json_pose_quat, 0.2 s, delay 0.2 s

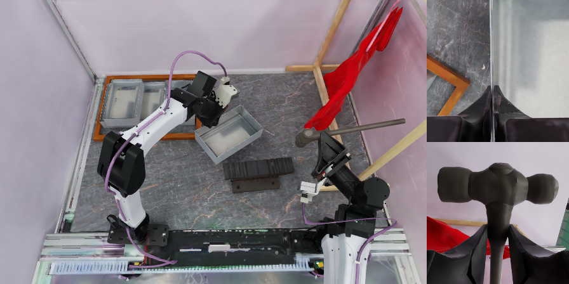R 226 -239 323, 75 65 10, -25 13 96, 25. L 370 59 164, 36 -48 -80, -78 -62 2, 3. Camera -165 30 998, 48 4 -88, 5 -100 -2
{"right": {"position": [0.226, -0.239, 0.323], "rotation": [0.396, 0.197, 0.639, 0.629], "gripper": 0.025}, "left": {"position": [0.370, 0.059, 0.164], "rotation": [0.145, 0.857, -0.408, 0.278], "gripper": 0.003}}

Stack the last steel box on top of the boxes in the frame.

{"right": {"position": [0.223, -0.237, 0.329], "rotation": [0.405, 0.178, 0.639, 0.630], "gripper": 0.000}, "left": {"position": [0.438, 0.185, 0.172], "rotation": [0.066, 0.919, -0.195, 0.337], "gripper": 0.000}}
